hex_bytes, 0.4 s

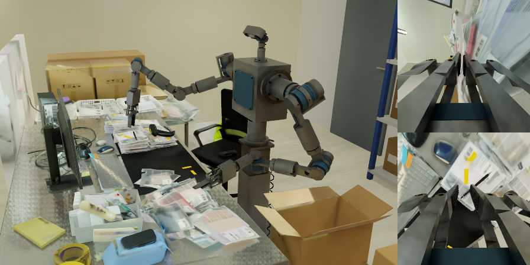R -403 718 2110, -15 99 7, 41 0 91, 26. L -9 809 1488, -81 22 -54, 10 96 24, 4. Camera 886, 0 34 94, 100 0 0

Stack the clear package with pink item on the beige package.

800800800800800800B5EA097206607A08C87FBFFF
